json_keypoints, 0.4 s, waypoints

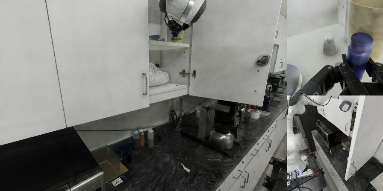R 754 -208 867, 80 -47 -36, -51 -86 -1, 33. Camera 147 513 685, 77 -59 -23, -61 -79 -2
{"arm": {"points": [657.4, -151.8, 910.8, 767.3, -185.5, 867.5, 740.3, -231.2, 867.1]}}

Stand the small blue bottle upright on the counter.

{"arm": {"points": [651.9, -152.9, 907.7, 752.7, -201.2, 862.8, 742.4, -218.4, 862.7]}}
